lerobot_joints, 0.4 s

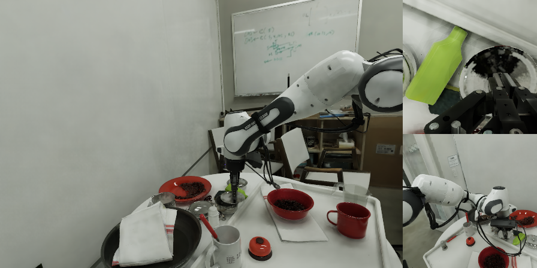R joints -9 67 -4 -61 7 130 -38, 763 -144 59, 5 2 -100, -41 91 0, 3. Camera 388 575 527, 57 -79 -24, -82 -57 -8
{"j1.pos": -9.0, "j2.pos": 66.9, "j3.pos": -3.8, "j4.pos": -60.5, "j5.pos": 6.9, "j6.pos": 129.6, "j7.pos": -37.7, "grip.pos": 4}

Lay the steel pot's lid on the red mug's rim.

{"j1.pos": -8.6, "j2.pos": 60.9, "j3.pos": -4.1, "j4.pos": -64.1, "j5.pos": 6.7, "j6.pos": 126.5, "j7.pos": -37.6, "grip.pos": 0}
